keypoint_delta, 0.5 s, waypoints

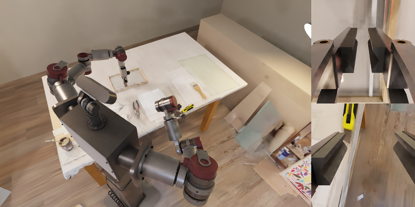R 187 1042 744, 49 77 42, 63 2 -77, 52. L -263 1123 1112, 0 100 0, 41 0 -91, 12. Camera 1154, 0 78 62, 100 0 0

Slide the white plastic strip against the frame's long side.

R500500500497500504503500497 L528506529500500504504500495
